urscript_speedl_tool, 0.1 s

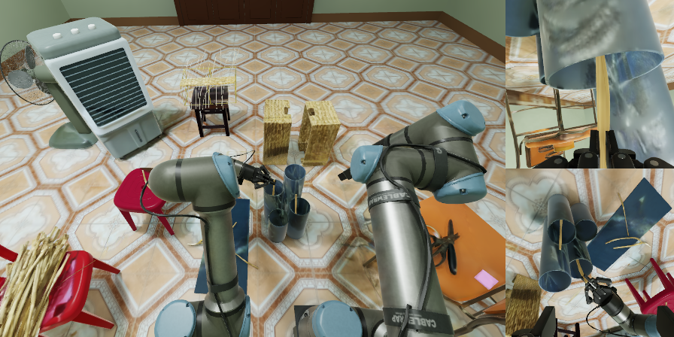R 287 548 447, -38 89 26, -79 -16 -59, 87. L 86 906 681, 91 38 -16, 25 -20 95, 8. Camera 1315, -1 76 65, 100 2 0

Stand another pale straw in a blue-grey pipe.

speedl(in_tool([0.000, 0.000, 0.000, 0.00, 0.00, 0.00]), a=5) # right
rq_move(0) # right
speedl(in_tool([0.004, -0.001, 0.002, 0.00, 0.00, 0.00]), a=5) # left
rq_move(184) # left
